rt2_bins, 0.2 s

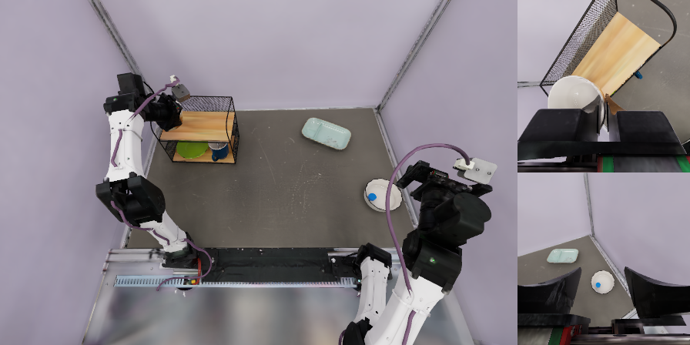R 190 -393 343, 90 -42 -9, -42 -91 0, 91. L 428 358 267, 62 -38 -68, -70 -67 -26, 9. Camera -104 20 854, 49 6 -87, 5 -100 -3

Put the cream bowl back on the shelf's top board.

0 128 128 128 128 128 128 0 137 128 123 128 128 130 255
